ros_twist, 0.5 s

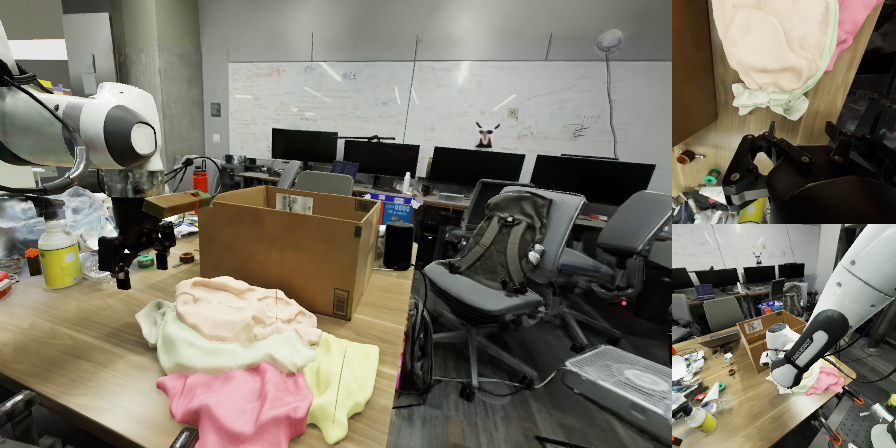R 444 175 141, 0 0 -100, -100 -3 0, 84. Camera 17 -266 412, 96 16 -25, 18 -98 8

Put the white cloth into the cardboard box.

twist: {linear: {x: -0.010, y: 0.008, z: -0.071}, angular: {x: 0.00, y: 0.00, z: 0.00}}
gripper: {position: 0.084}
